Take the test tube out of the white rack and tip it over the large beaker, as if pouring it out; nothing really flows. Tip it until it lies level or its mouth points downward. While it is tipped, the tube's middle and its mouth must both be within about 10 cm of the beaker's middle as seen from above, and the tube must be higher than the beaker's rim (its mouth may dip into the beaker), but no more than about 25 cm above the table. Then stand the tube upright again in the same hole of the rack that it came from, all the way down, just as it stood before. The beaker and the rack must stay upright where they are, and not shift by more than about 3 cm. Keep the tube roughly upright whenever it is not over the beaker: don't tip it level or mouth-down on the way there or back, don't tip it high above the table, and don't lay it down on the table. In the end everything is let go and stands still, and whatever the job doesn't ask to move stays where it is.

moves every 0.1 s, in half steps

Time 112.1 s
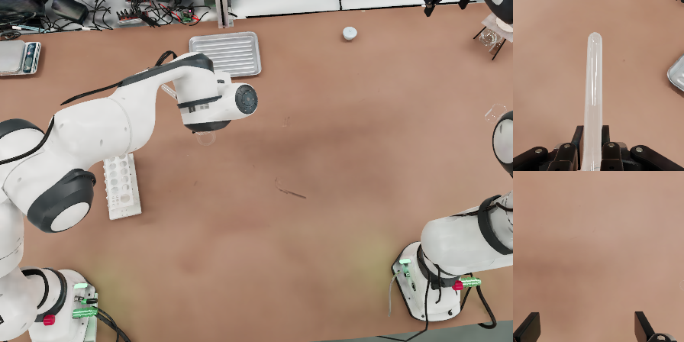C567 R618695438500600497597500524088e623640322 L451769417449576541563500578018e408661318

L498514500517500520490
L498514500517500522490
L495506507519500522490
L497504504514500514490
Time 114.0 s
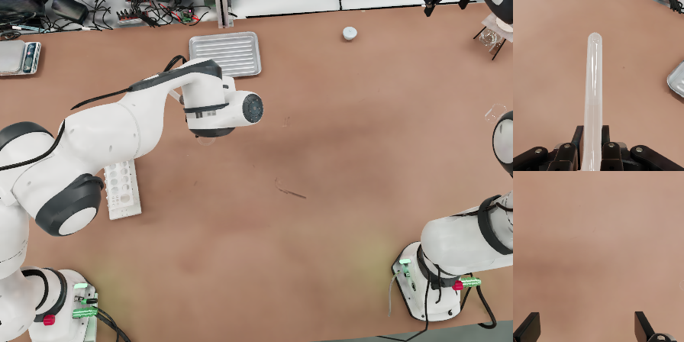C567 R618695438500600497597500524088e623640322 L452769417449575542563500578018e408661317

L503484496474500469490
L502484496474500469490
L502482496474500469490
L500480496476502471490
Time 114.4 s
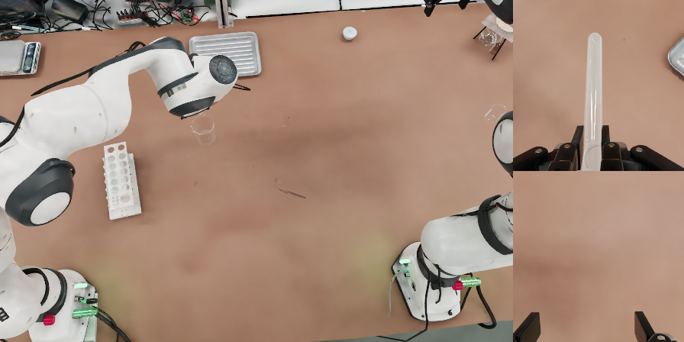C567 R618695438500600497597500524088e623640322 L452765417468591526563500578018e398655319

L502480496474502471490
L500480498474500469490
L500480500474500469490
L500478500476500469490
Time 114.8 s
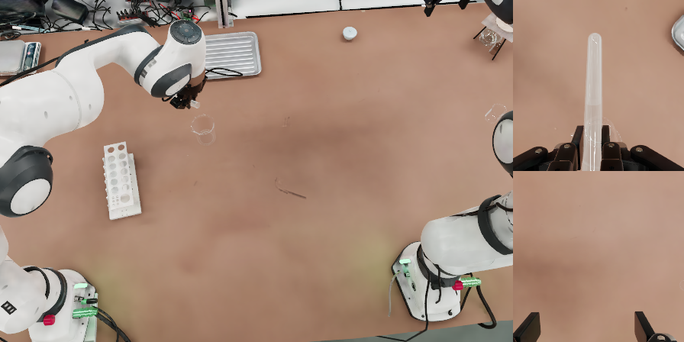C567 R618695438500600497597500524088e623640322 L452761417489599509562500578018e390652321

L502476498474500469490
L498476500474502471490
L496478502474502471490
L500478502474502469490
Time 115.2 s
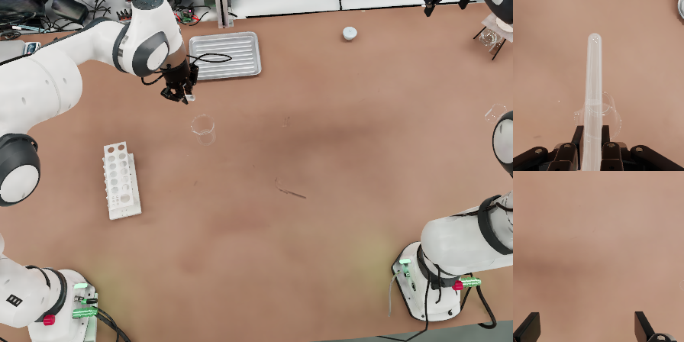C567 R618695438500600497597500524088e623640322 L451755417512599491563500578018e384652324

L500480504474502469490
L497478506474500469490
L497478504474500469490
L497478504476502469490
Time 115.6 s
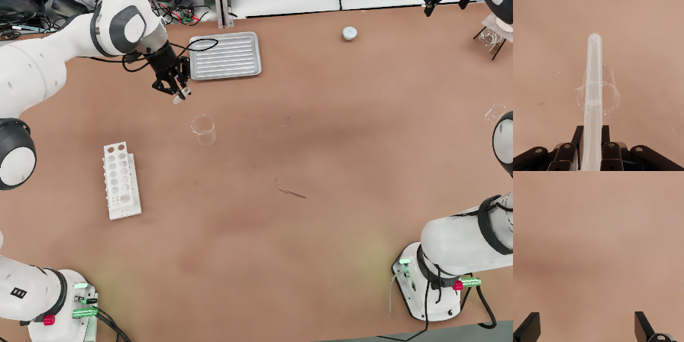C567 R618695438500600497597500524088e623640322 L450751418533590473563500578018e379655330

L492480503476502469490
L488478497474500469490
L469478480474500469490
L455478463476502469490
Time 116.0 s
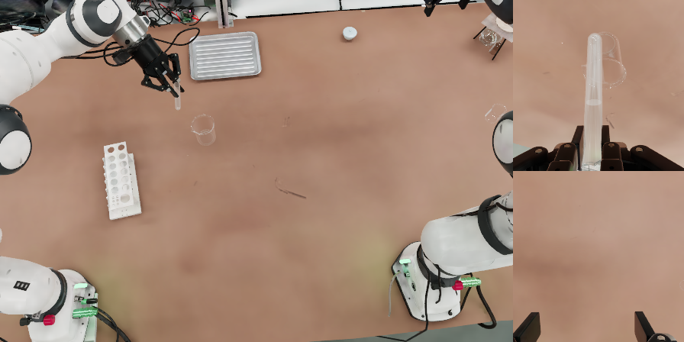C567 R618695438500600497597500524088e623640322 L445747415552574458563500578018e373658335

L450482450481500476490
L451486448486500482490
L455484447488502485490
L472490467491500489490
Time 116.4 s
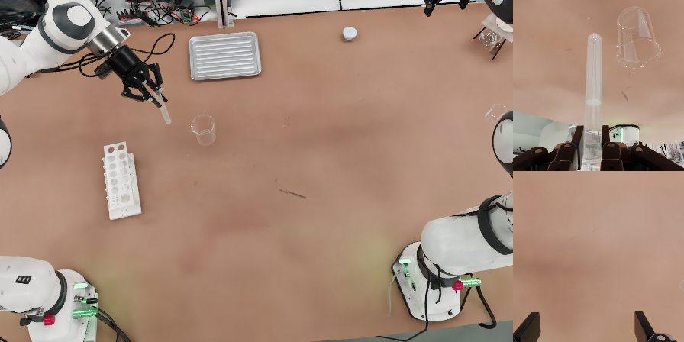C567 R618695438500600497597500524088e623640322 L435744406561562451563500578018e366654332

L470496467
L466498452
L452496437
L465496460
